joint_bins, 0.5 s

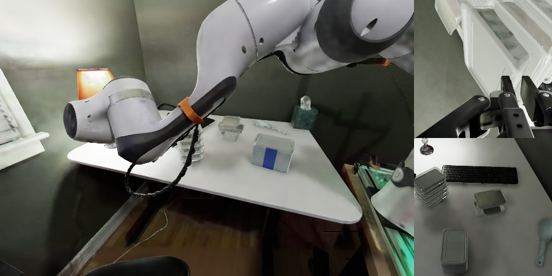R joints 18 62 13 -58 -67 79 62, 698 76 160, 1 -90 -43, 38 40 -83, 15. Camera 323 506 414, 43 -78 -45, -87 -48 0

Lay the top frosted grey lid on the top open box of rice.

132 131 130 138 129 123 124 43
